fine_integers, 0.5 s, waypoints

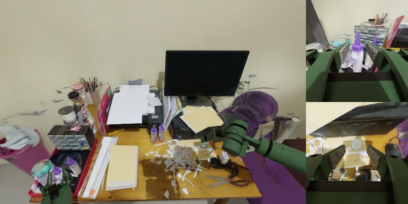R 629 -323 90, 45 -1 -89, -3 -100 0, 59. L 427 438 140, 83 52 -21, 53 -85 0, 46. Base. Camera 110 0 802, 78 0 -63, 0 -100 0
62872,-32283,8996,30476,-470,7282,5870,42690,43782,13983,-21212,-6121,-17117,4560,0,0,0

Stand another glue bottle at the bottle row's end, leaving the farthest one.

62856,-32270,8984,30479,-441,7268,5976,43166,44006,13791,-21206,-6135,-17133,2994,0,0,-1
